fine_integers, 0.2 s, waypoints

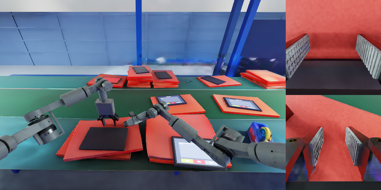R 682 98 64, 57 44 -70, 60 -80 -1, 32. L 669 220 61, 10 -1 -100, -2 -100 0, 64. Base. Camera 52 -2 638, 87 0 -50, 0 -100 0
68203,9752,6448,-25399,-8505,-10724,3184,66926,22033,6133,31333,-280,1494,6354,0,0,0

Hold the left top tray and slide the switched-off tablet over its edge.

68200,9786,6445,-25408,-8514,-10721,3120,66983,21847,5908,31312,-286,1504,6621,0,0,-5
